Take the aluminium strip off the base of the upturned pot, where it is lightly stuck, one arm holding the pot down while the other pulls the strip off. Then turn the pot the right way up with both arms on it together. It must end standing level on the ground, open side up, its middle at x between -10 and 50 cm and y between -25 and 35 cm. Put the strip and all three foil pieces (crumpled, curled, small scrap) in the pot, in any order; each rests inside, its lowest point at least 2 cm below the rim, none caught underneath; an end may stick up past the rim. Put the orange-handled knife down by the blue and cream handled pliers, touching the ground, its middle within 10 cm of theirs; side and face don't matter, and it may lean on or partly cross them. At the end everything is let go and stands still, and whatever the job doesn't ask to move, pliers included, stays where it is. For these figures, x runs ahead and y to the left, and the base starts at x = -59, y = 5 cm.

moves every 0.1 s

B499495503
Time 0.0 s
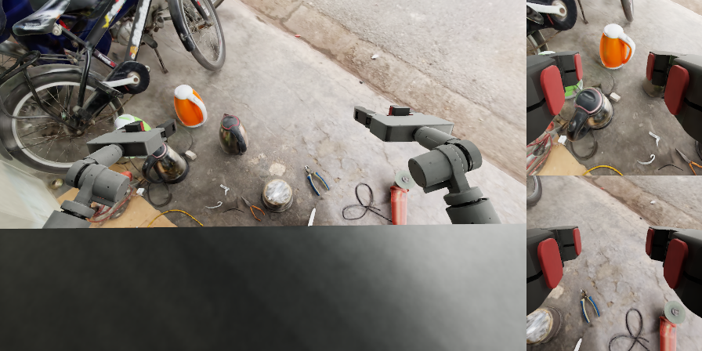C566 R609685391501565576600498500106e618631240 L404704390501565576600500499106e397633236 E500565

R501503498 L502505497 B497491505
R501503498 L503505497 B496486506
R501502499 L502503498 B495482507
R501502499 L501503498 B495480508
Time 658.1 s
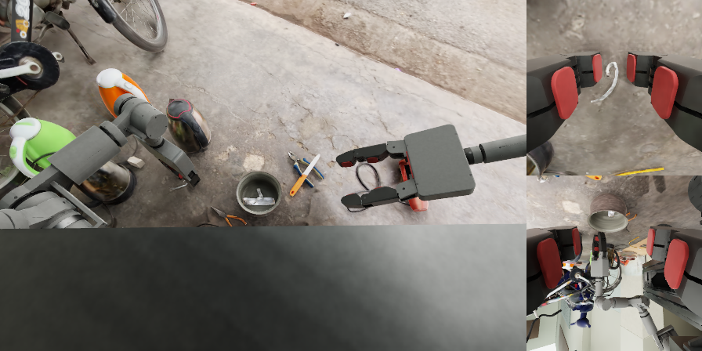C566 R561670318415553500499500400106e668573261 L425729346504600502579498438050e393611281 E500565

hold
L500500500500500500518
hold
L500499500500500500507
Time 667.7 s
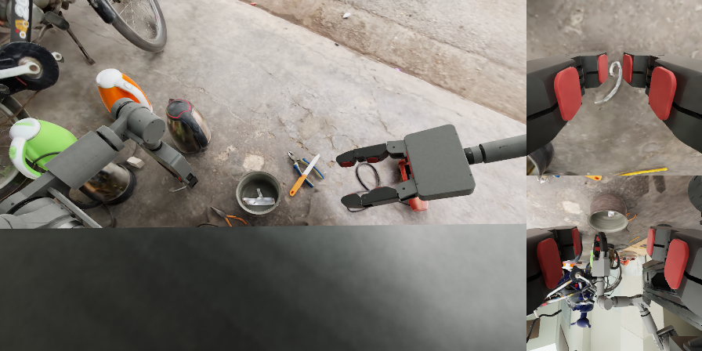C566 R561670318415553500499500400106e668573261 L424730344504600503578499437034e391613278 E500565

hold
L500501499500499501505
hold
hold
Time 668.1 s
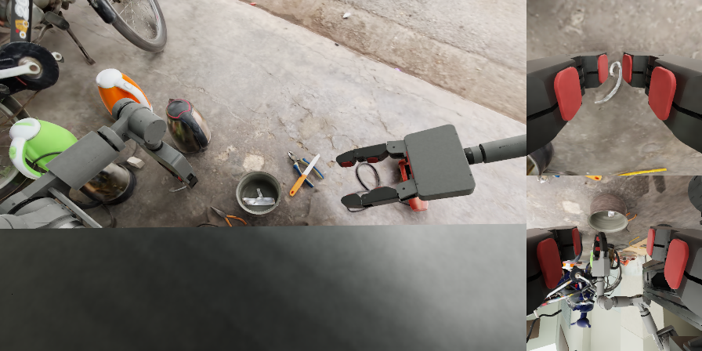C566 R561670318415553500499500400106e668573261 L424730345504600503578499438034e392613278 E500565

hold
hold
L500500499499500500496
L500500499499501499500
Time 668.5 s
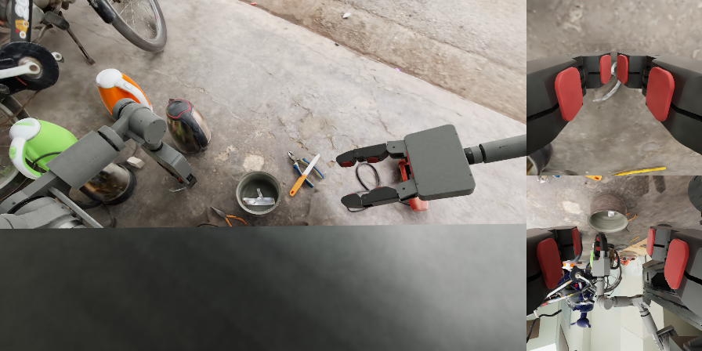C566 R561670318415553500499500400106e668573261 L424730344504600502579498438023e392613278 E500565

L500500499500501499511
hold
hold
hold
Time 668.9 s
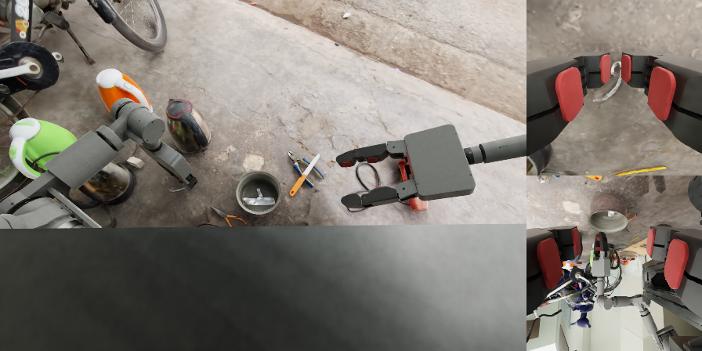C566 R561670318415553500499500400106e668573261 L424730344504600502578498438028e391613278 E500565

hold
hold
L500501500500500501500
hold
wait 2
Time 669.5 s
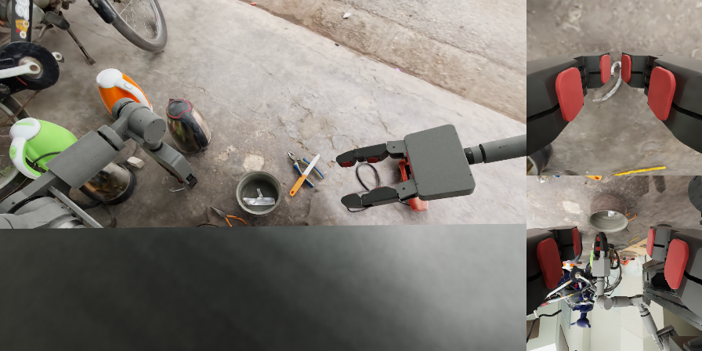C566 R561670318415553500499500400106e668573261 L424730344504600502578498438029e392613278 E500565

hold
L500500500
L500499500
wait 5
L500501500501499500496
hold
hold
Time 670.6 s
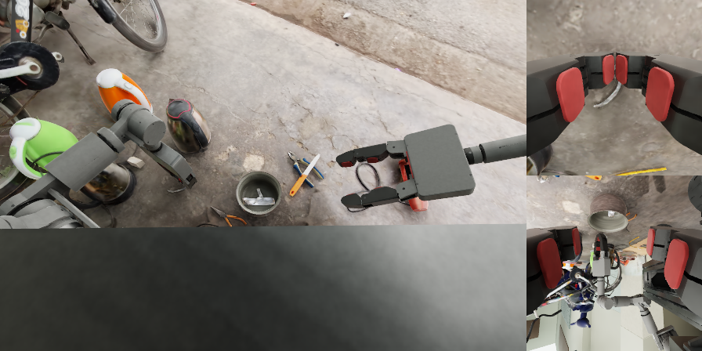C566 R561670318415553500499500400106e668573261 L424730344504600503579499438017e391614278 E500565

L499500501500500501519
hold
L500500500500500500505
hold
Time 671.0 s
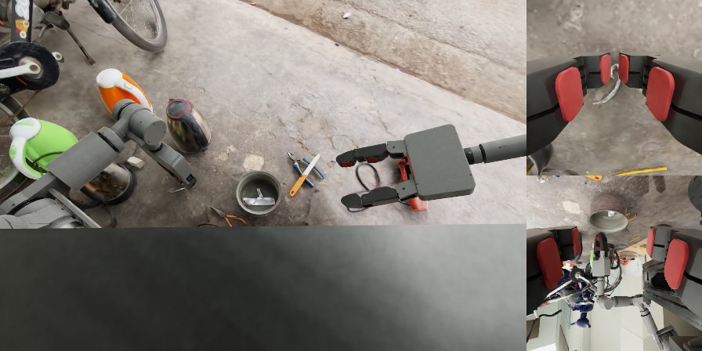C566 R561670318415553500499500400106e668573261 L424730344503600503578499438023e392613278 E500565

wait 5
L500499500
L500498500
L501497500
L500496500
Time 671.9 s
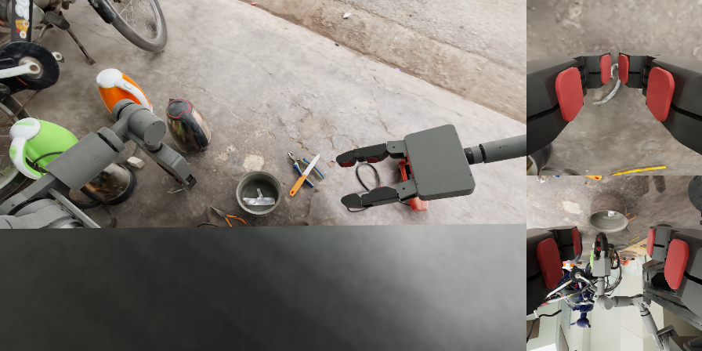C566 R561670318415553500499500400106e668573261 L423730343503600502579499438022e391614278 E500565

L500496501
L500497500
hold
hold
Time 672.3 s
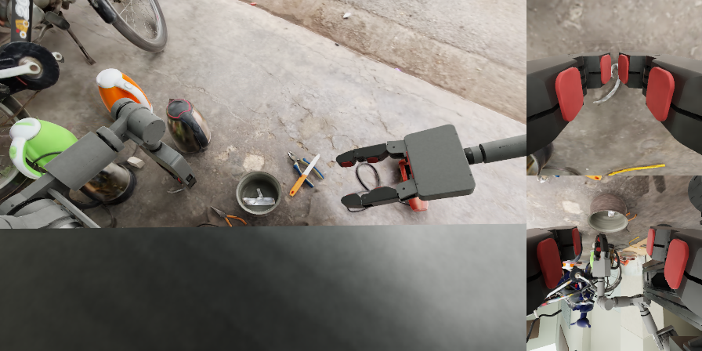C566 R561670318415553500499500400106e668573261 L424729343503600502579499438022e391614278 E500565

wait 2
L500497501500501500500
L500495501
L500493500
L500492500
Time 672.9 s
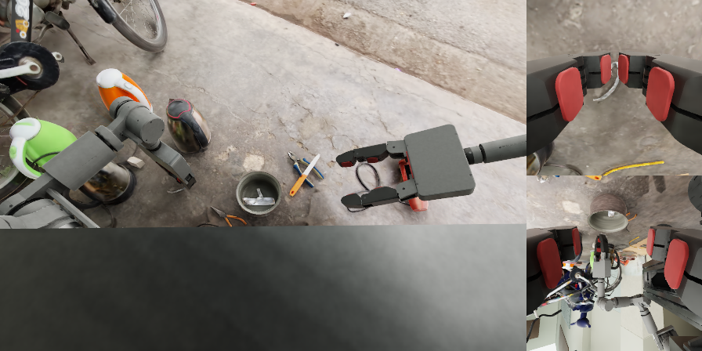C566 R561670318415553500499500400106e668573261 L423728342503600502578499438022e391614278 E500565

L500491500
L500490500
L500494500
hold
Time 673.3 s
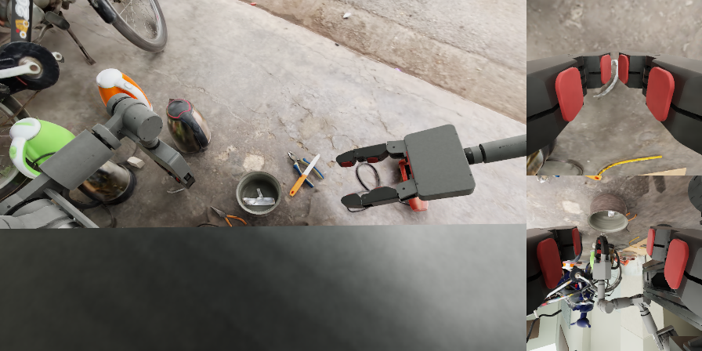C566 R561670318415553500499500400106e668573261 L424725342503600502578499437022e390613278 E500565

hold
hold
L500498500499500499540
L500497500499499499540
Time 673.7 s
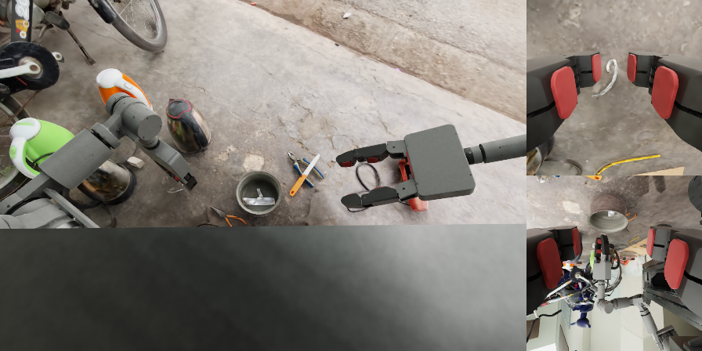C566 R561670318415553500499500400106e668573261 L424725342504600501578497438057e390613278 E500565

L500498501500499500540
L500499500500500500540
L500500500500500500528
L500500500500500500511
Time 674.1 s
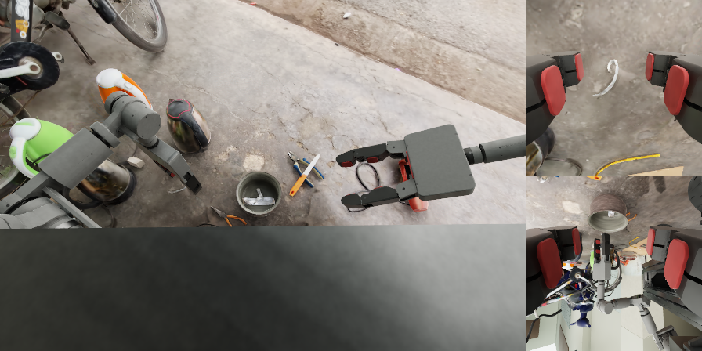C566 R561670318415553500499500400106e668573261 L424724342504600501578497438106e389614277 E500565

hold
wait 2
L497499497505503496500
L494499494509505493500
L490501490508504494500
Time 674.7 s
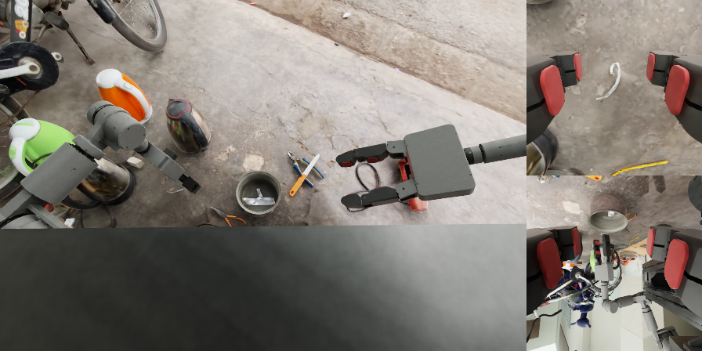C566 R561670318415553500499500400106e668573261 L422723342510599509576498435106e382617269 E500565

L492501490507504494500
L494500493507504493500
L494500494507504494500
L495501493506503495500
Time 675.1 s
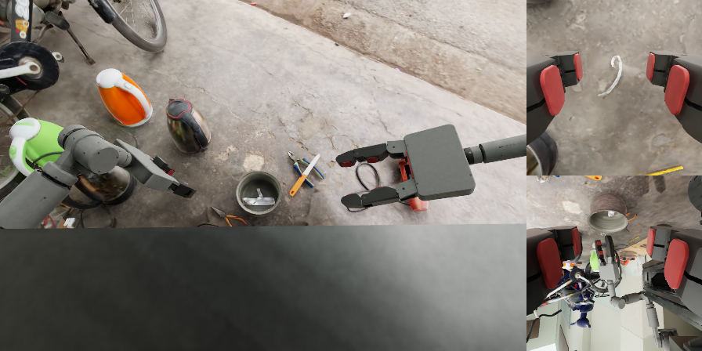C566 R561670318415553500499500400106e668573261 L420723339520596519572499431106e372621255 E500565

L496500494505503495500
L496500495505503496500
L496500496504503496500
L497500495504502496500
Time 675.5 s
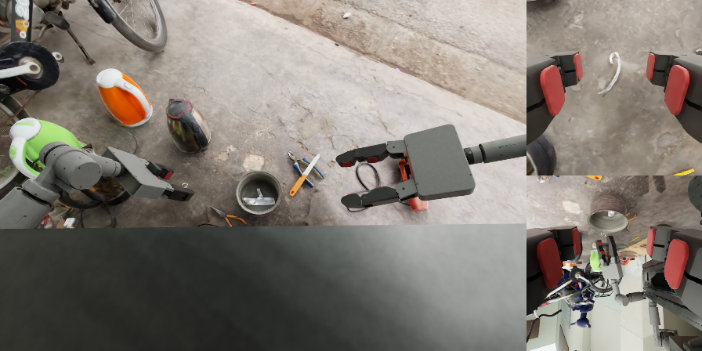C566 R561670318415553500499500400106e668573261 L419723338527593524569499428106e365621246 E500565

L497499496504502497500
L497500496503502497500
L498500497502501498500
L498500497503501498500
